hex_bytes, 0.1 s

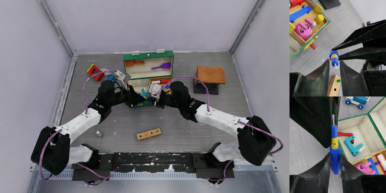R 5 772 428, -87 34 37, 29 -25 92, 16. L -32 764 429, 86 26 44, 50 -61 -62, 17. Camera 955, -2 87 50, 100 2 0

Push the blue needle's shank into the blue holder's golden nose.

8047FA8058107FD809FFF8448037B07FC801807D2A
